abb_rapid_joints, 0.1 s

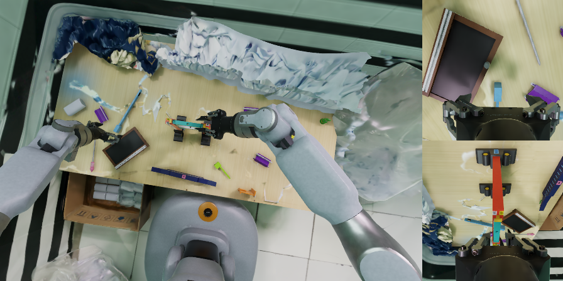R joints -138 -67 89 72 -100 13 50, 566 83 257, 0 72 -69, -100 -1 0, 27. L joints 121 39 -40 -79 77 -30 -20, 510 470 48, 22 -7 -97, 35 94 1, 102. Camera 473 15 987, 6 2 -100, 15 -99 -1
T_ROB_R: MoveAbsJ [-137.6,-66.9,89.3,71.6,-100.2,13.2,50.2], vmax, fine, tool0;
T_ROB_R: g_MoveTo 27.1;
T_ROB_L: MoveAbsJ [121.4,38.9,-40.0,-79.4,76.6,-30.0,-19.5], vmax, fine, tool0;
T_ROB_L: g_MoveTo 101.5;

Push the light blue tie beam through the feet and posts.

T_ROB_R: g_MoveTo 27.8;
T_ROB_L: MoveAbsJ [121.5,39.0,-40.0,-79.4,76.6,-30.0,-19.5], vmax, fine, tool0;
T_ROB_L: g_MoveTo 97.7;
